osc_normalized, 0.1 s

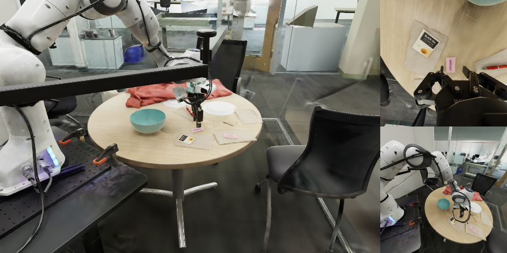R 629 -196 39, 1 -2 -100, 69 73 -1, 63. Camera -281 -802 632, 71 51 -49, 58 -82 0

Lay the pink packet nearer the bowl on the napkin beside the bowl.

[-0.001, 0.000, -0.022, 0.000, 0.000, 0.000, -0.44]
